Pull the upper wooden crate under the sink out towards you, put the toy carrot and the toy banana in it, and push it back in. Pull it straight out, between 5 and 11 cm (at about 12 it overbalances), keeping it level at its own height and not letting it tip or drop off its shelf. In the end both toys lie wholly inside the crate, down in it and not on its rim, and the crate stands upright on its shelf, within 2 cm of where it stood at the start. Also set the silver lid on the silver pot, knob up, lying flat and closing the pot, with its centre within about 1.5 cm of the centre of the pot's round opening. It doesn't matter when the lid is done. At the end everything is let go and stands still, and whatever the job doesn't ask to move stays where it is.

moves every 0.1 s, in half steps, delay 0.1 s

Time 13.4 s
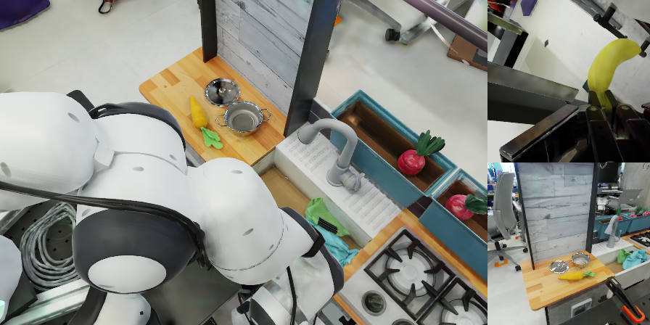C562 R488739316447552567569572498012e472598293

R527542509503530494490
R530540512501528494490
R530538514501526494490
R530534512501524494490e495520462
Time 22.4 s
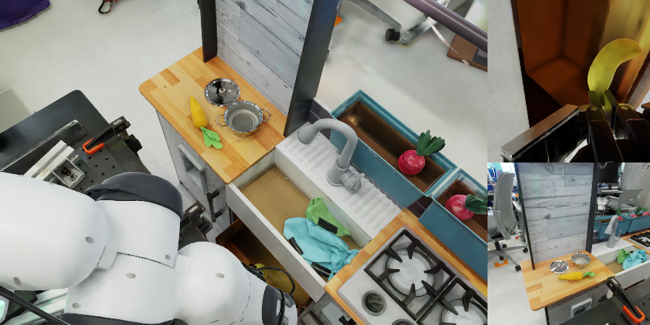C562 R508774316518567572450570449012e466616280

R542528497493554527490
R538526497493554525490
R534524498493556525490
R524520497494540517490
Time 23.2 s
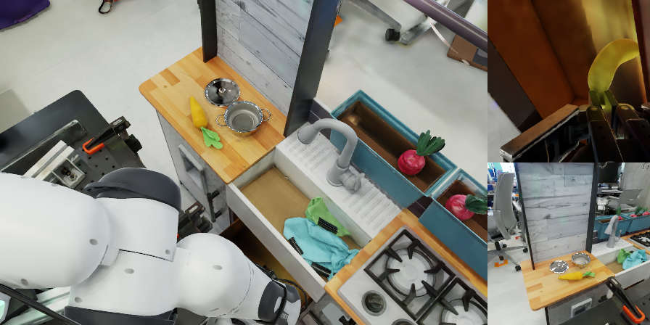C562 R516778316533574559418553479012e466619283

R500522498491552525490
R494522499491552523490
R492518497494540517490
R493514495496526513490e496506517
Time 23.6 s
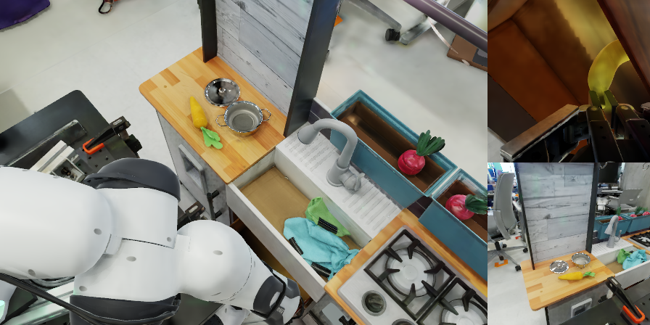C562 R516780316537579549410544498011e465619286

R495510493495514509490e498504514
R497508492495508505490
R497506492495506505490
R495506493494506503490
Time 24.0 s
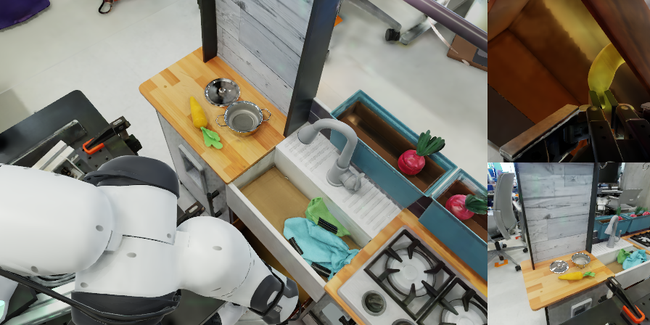C562 R516781316538580547409542502011e465620287

R495506493494504503490
R498504496
hold
hold
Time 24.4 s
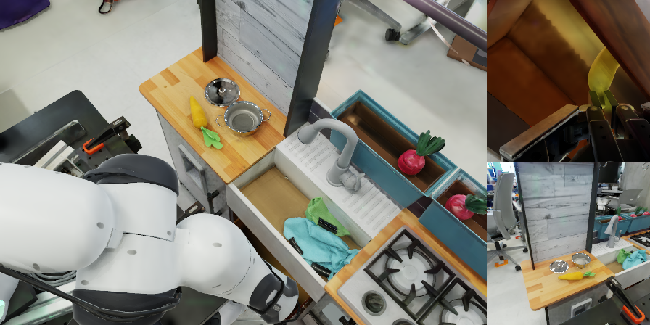C562 R516782316537581545408540504011e465620288

hold
R500500498500498498517
R500500498500498500517
R500498500500500500516
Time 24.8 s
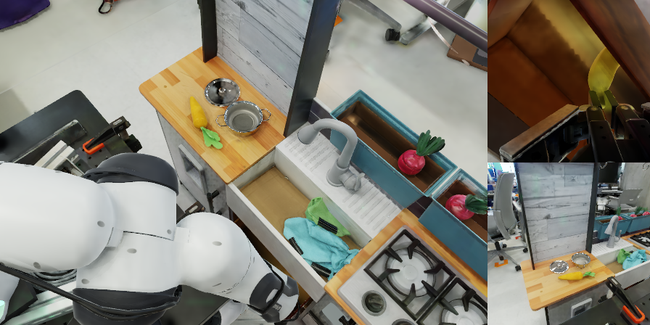C562 R516782315537581544409540503021e465620288

R500498500500500500507
hold
hold
hold
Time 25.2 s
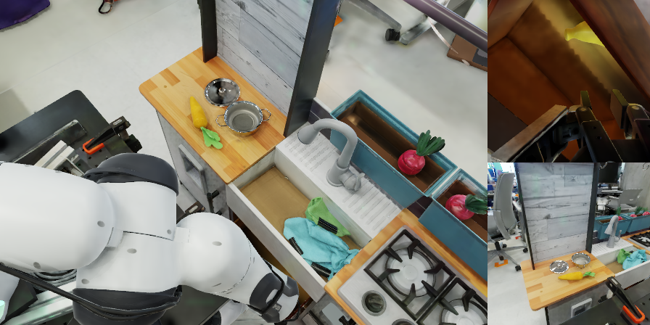C562 R516782315537581544409540503028e465620288

hold
hold
hold
hold
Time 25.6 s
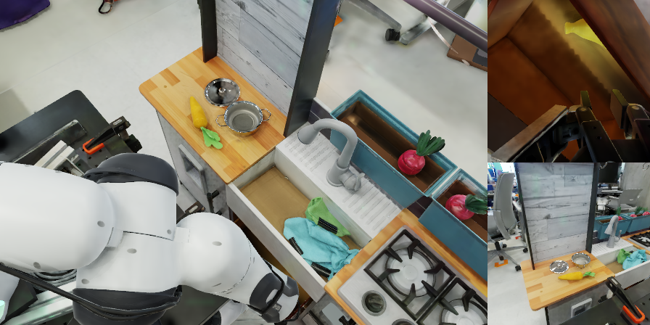C562 R516782315537582544409540503028e465620288

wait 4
R509488489503492494500
R519480477504482487500
R526470467508472483500
R527464458512468480500
R519458455511460478500
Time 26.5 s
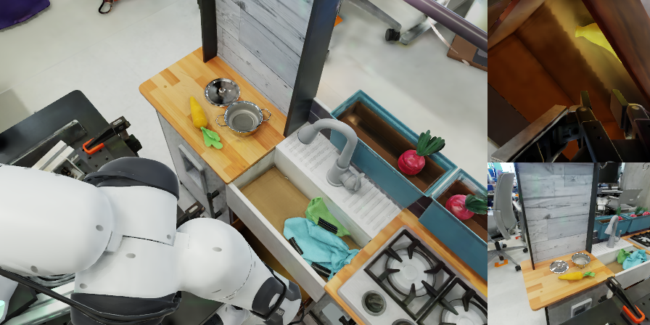C562 R520780311538579548412547494028e465619285

R509456459511454478500e510472470
R499454464510448481500e511470476
R492454471508446483500
R487450479506444485500
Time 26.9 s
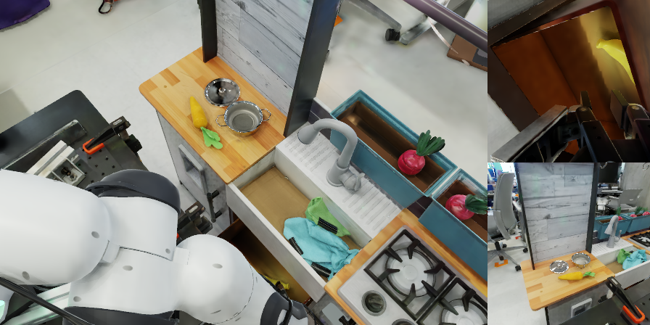C562 R523776303535573558422557476028e466618281

R484448484504442485500
R483442490500442488500
R479436497499442488500
R478428505497442490500
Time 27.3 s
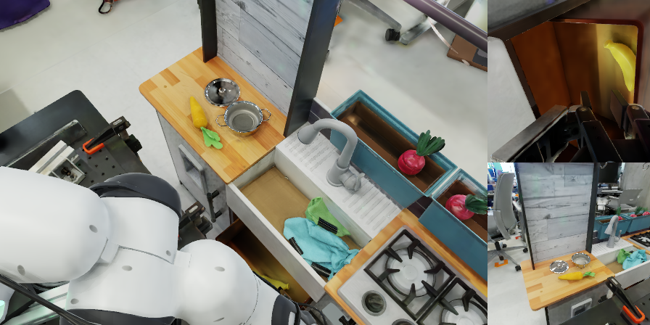C562 R524770298526572565437563455028e467614280

R475422511495442491500
R472414516495440491500
R468406518495440491500
R466398516497442490500
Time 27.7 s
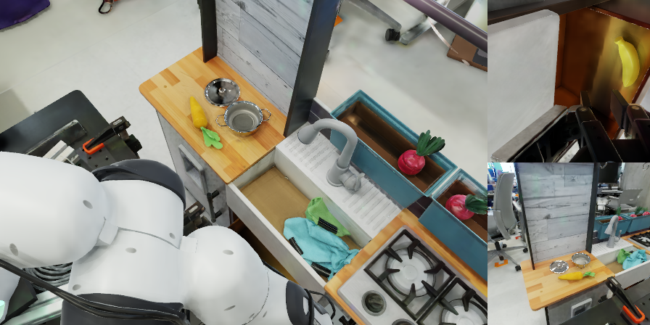C562 R525761299514573566458565437028e470606282

R464390515499442488500e522390515
R462382515500444488518e518386512
R462376517504444487518
R459372523506444487515
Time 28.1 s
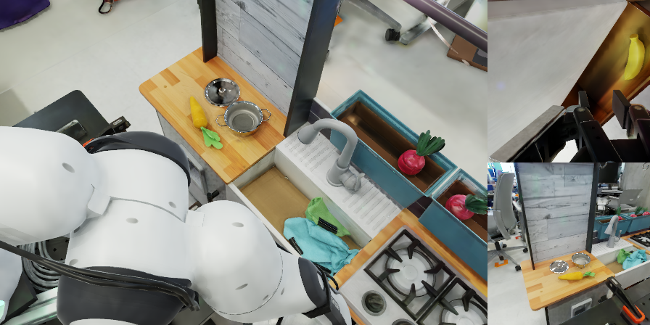C562 R525748300504575566484566427041e472595284

R455374526506444485500
R450378536506444485500
R445380543508446485500
R438388556508446485500
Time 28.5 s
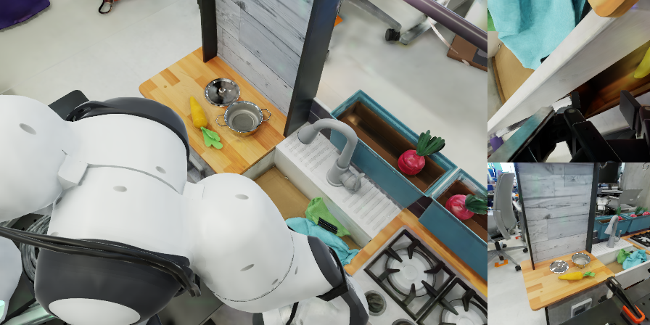C562 R525733304495574567512567427046e473582287

R435394563508446483500
R433402573508448483500
R432408583508448481500
R433418589510450481500
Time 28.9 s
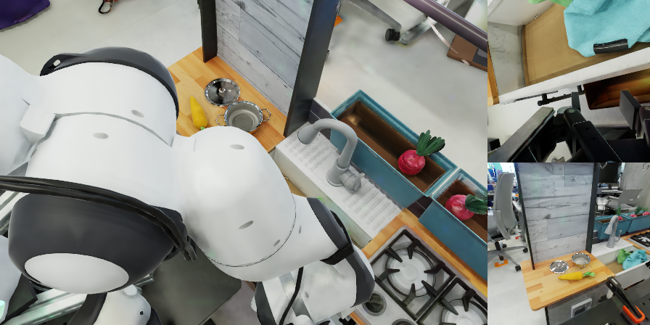C562 R521721314488573567539566435046e472571292

R435428591508454481500
R442444572506464487500
R446452567504466485500
R448458569502466484500
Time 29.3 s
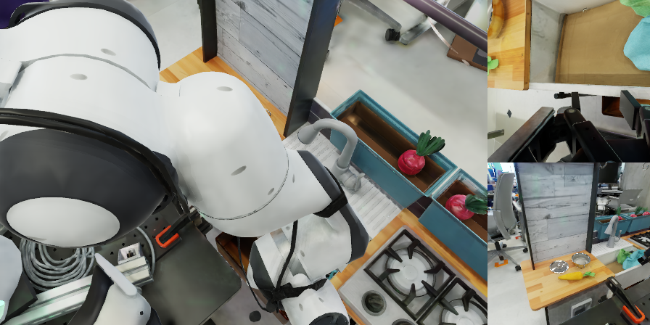C562 R516714327483572567558562448046e469563298

R454462564502468486500
R453464572502468484500
R451464577502466482500
R452468570502470484500
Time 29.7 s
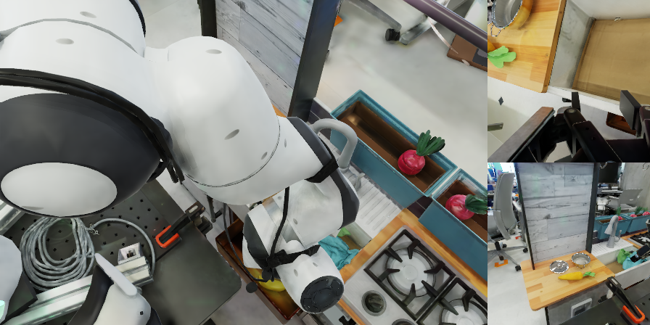C562 R512711339481572566572556460046e468559302

R451468575502470482500
R451468577501470480500
R452470570502472482500
R451470575503472479500
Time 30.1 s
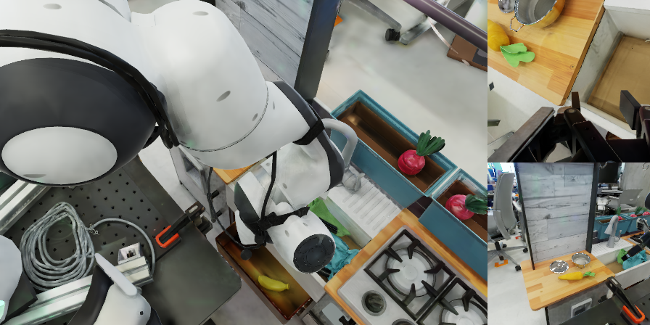C562 R508708351479574564584547473046e465556307

R447470577503472479500
R448472571504474481500
R444474569503474479500
R440476570505472477500
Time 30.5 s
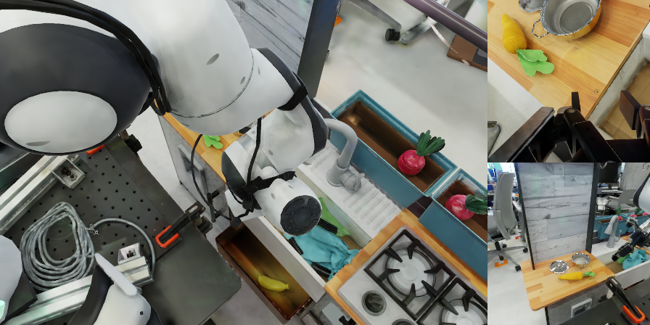C562 R503706363479575563592537487046e463553312

R441478564503474479500
R433480563503474479500
R429482563503472479500
R431482557503474479500
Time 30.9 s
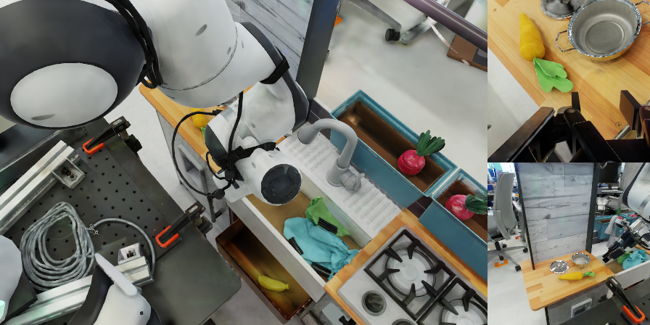C562 R496705374480576562597525502046e460552316

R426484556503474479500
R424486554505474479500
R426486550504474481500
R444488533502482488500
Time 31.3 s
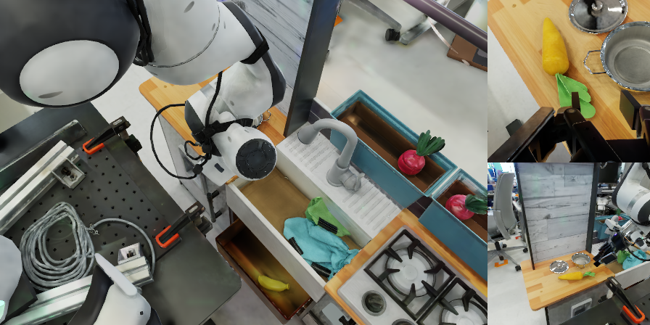C562 R486705384480576562598513516046e458551320

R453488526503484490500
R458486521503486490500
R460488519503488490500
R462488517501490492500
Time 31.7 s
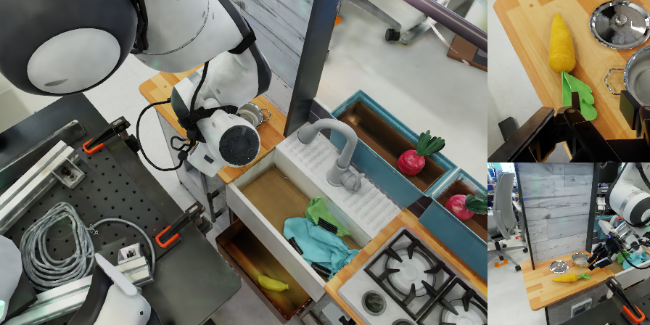C562 R481706388481576561597505524046e457550322

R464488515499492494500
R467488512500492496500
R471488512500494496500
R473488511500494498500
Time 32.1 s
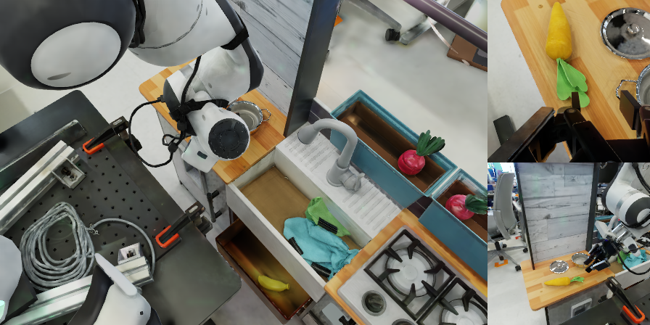C562 R477706391481577561596502528046e456550323

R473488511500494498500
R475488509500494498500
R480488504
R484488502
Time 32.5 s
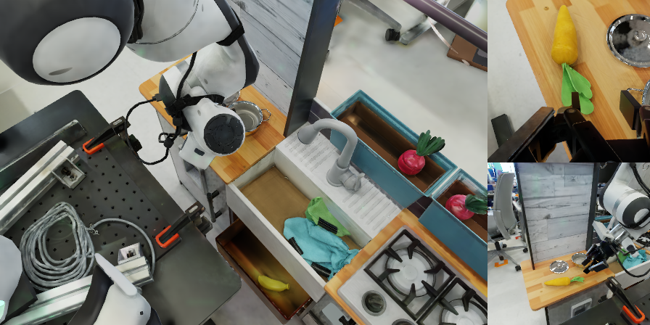C562 R475706392481577561595499531046e456550324

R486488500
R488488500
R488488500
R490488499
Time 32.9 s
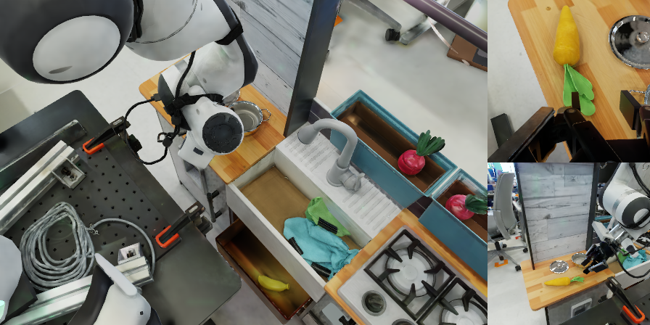C562 R475706392480577560595499532046e455550324

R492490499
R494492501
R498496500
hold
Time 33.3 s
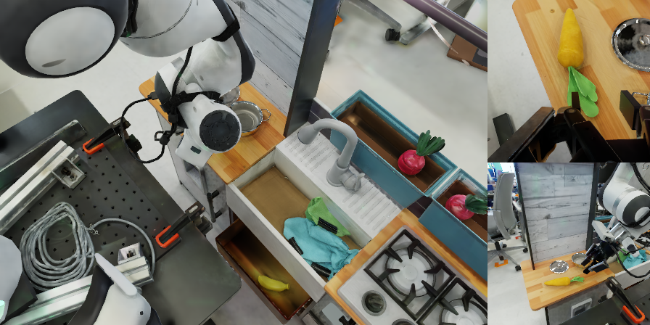C562 R474704392480577560595499532046e455549324

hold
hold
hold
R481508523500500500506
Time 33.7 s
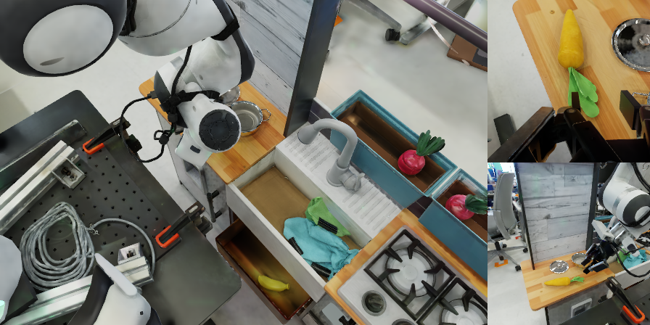C562 R474704392480577560595500531046e454548325

R461512545500500500506
R463512543
R456522552500498498506
R457528556500496498506
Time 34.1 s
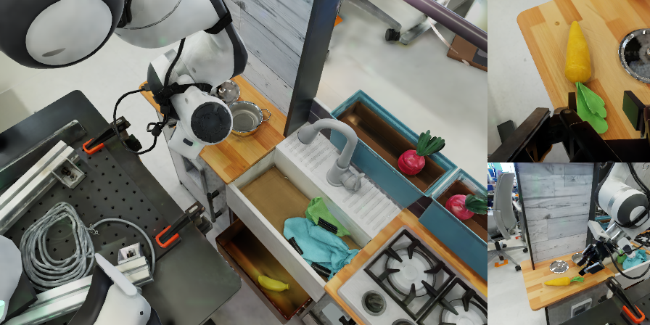C562 R468703398480577560595501531054e453549327

R469530546500498496505
R481544543
R491552539
R498556532
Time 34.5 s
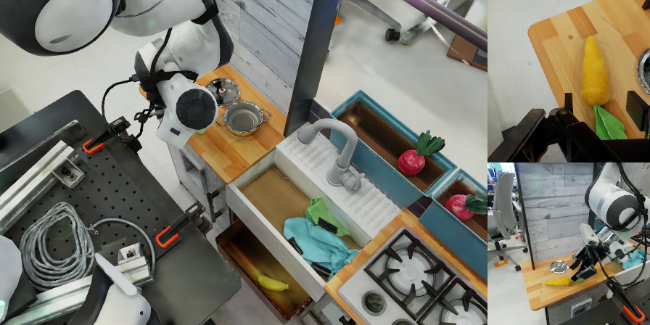C562 R461705404479577560595502531059e451551331

R503558528
R507556525
R511552523
R511546521
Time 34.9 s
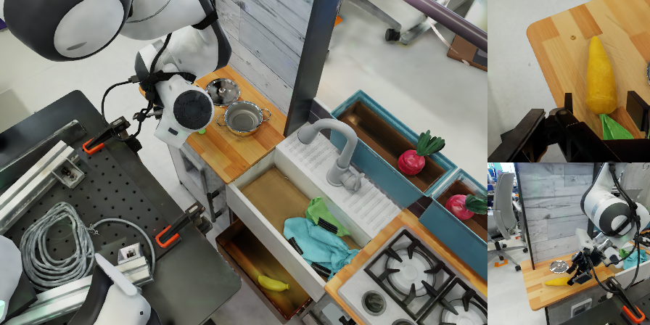C562 R460710406479577560595502531059e452555334

R510544519
R510542517
R510542517
R508542515
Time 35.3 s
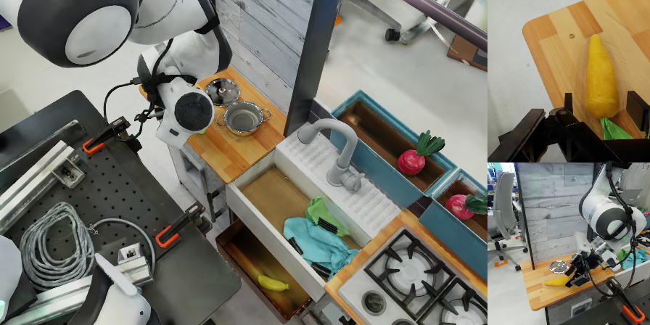C562 R460713408479577560595502531059e452558335

R510538513
R509532511
R511528509
R511524507
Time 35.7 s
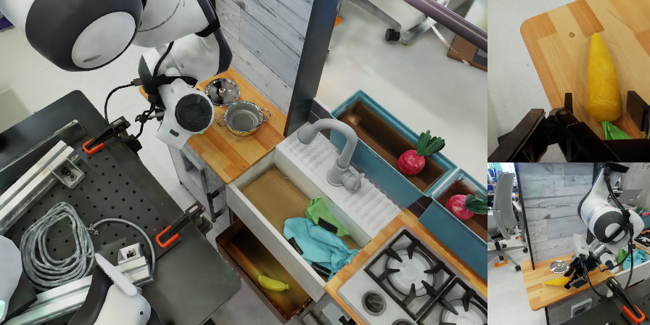C562 R460714408479577560595502531059e453560335

R511524507
R511524507
R509522505
R504516503
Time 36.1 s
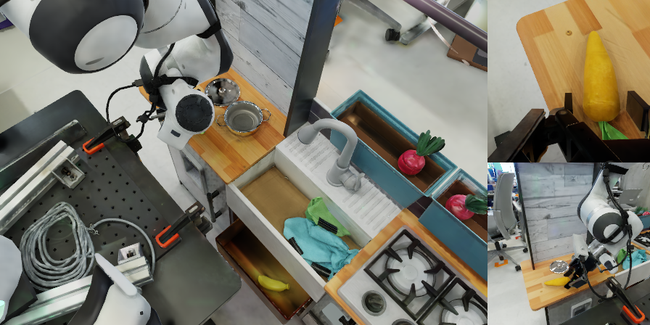C562 R461716409480577560595500531059e453561336

R502508504
hold
hold
R500494500
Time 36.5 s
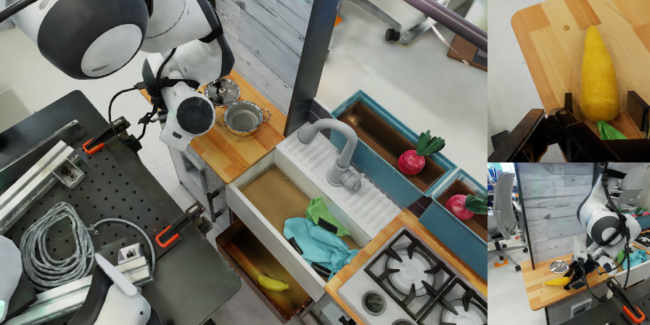C562 R461718409480578560595500531059e453563336

R498496498
R498496498
R498496498
R498496498
R498496498
R498496498
R498496498
R500496498
R500496496
R500496496
R500496496
R500496498
R500496498
R500496496500500502460
R500496498500500502460
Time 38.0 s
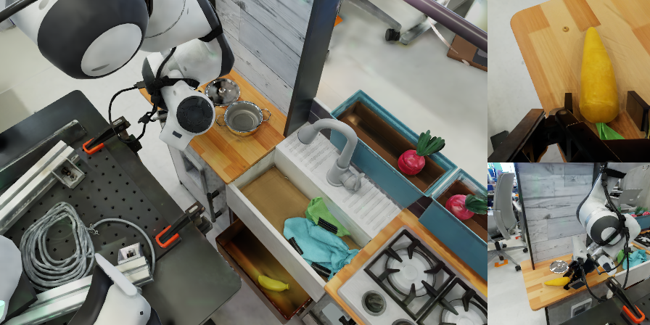C562 R461718410481578560595500531055e453563336

R500496498500500502460
R500498498502500502460
R498498500502500502466
R498500500502500502473
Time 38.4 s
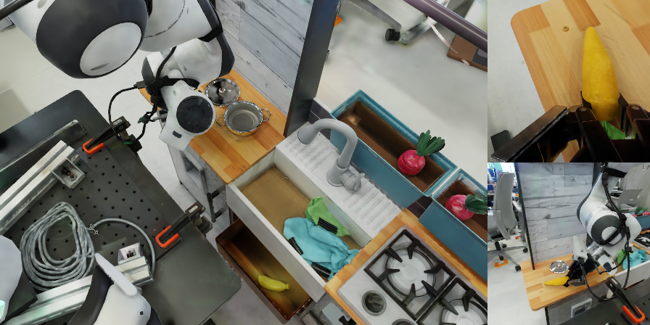C562 R461718409481578560595500531028e453563336

R498500502502498502473
R497498504502498502473
R497498504
R499498504
R498500502
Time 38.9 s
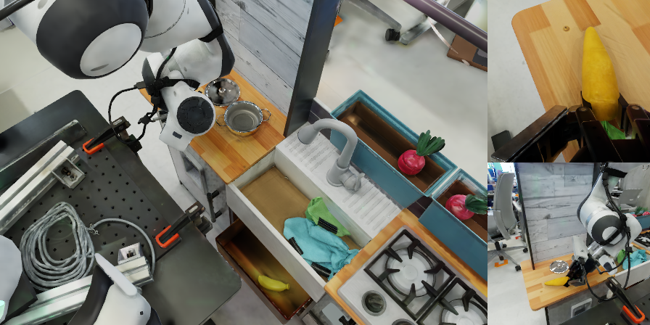C562 R461717409480577560595500532028e453563336

hold
hold
hold
hold
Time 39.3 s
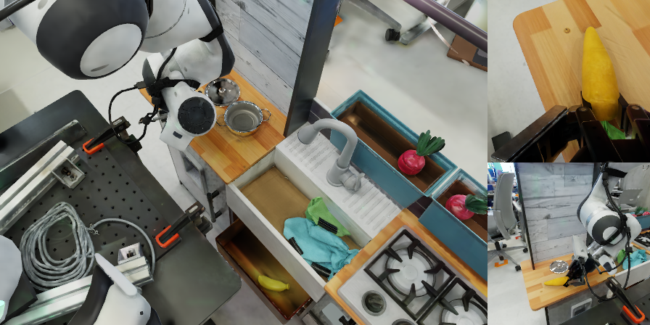C562 R461717409479577561595500532028e454562335

hold
R511490478499496492490
R521478459498490486490
R534466437497484478490
R545456422497480472490
R538460433497484476490
R540460431497482476490
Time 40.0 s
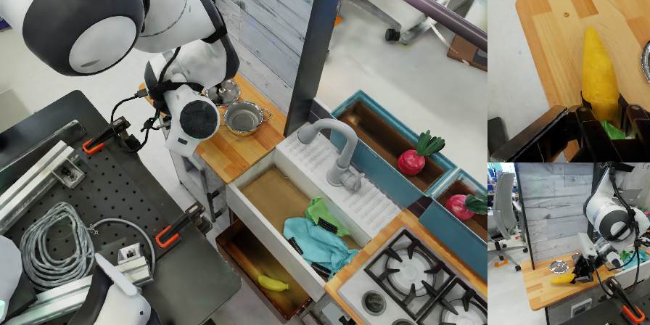C562 R467713401483579559592491538028e454557332

R542462430499482476490
R545462426499480474490
R551462425499480474490
R555462425499480474490
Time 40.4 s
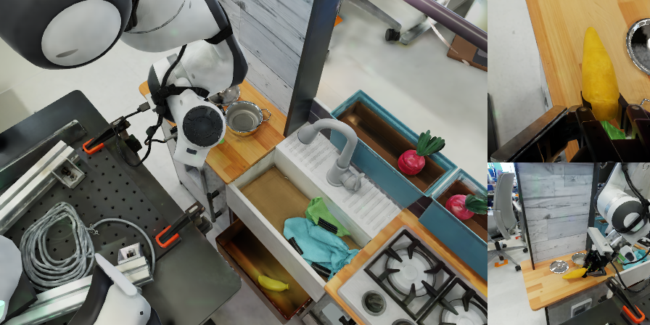C562 R473709390487582556587482546028e453551328

R559462426499482474490
R544470446500486480490
R546472448500486480490
R550476445500484480490
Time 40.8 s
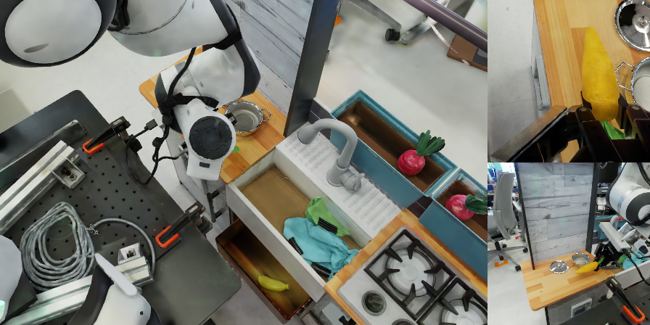C562 R481705380492583555582474551028e453546324

R559476438499482478490
R545480454500486482490
R548480452500488482490
R552480447500486482490
